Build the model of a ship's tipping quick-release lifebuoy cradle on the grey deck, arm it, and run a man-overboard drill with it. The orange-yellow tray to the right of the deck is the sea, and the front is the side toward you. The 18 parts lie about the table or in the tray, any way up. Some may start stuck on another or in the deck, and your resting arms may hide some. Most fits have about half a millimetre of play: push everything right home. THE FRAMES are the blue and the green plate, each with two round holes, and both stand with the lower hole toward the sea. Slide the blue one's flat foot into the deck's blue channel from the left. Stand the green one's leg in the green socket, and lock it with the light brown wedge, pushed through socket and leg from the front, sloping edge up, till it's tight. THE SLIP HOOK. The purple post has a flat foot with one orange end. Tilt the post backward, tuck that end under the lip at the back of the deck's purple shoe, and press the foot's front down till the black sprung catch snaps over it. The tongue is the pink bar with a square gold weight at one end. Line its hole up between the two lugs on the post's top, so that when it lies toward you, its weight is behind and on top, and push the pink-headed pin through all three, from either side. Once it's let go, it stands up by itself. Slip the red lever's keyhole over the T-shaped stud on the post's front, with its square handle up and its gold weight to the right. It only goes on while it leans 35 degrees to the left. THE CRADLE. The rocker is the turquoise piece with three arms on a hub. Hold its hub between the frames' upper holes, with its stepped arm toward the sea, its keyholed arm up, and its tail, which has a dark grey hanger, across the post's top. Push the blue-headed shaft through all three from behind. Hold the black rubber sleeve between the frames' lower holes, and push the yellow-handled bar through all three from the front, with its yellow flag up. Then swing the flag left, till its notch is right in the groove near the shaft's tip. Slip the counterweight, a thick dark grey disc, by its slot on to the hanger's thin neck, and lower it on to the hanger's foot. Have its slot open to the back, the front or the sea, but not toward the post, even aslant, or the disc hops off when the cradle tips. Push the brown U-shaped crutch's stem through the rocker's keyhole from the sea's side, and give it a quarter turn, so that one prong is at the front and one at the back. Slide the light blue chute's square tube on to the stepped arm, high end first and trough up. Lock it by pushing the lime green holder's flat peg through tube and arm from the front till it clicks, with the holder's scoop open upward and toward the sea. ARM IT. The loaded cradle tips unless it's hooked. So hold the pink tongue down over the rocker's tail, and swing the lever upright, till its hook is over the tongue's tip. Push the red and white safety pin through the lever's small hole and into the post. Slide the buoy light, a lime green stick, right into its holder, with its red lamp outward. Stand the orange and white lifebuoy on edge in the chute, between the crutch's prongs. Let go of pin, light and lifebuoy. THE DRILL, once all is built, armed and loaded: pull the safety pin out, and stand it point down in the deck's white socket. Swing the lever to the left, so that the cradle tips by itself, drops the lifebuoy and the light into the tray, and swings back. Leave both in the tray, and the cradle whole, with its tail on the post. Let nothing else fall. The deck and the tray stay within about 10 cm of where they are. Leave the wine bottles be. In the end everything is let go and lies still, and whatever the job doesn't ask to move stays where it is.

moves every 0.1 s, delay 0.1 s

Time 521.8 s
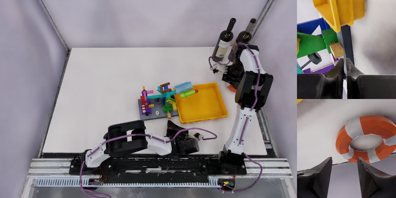C560 R616732407501600499537500593043 L524732353512546588491589455000

L501498499
R500498501 L502498499
R500498501 L502498499
R501498501 L502499499
hold
